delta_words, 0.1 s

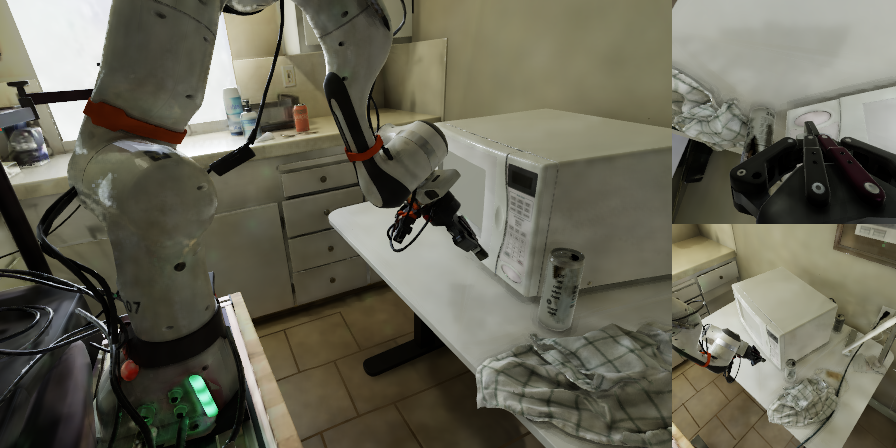R 280 415 685, 61 76 -23, 28 7 96, 0. Camera 516, -4 42 91, 100 9 0

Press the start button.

R right 28 down 10 away 14 ccw 2 tipright 2
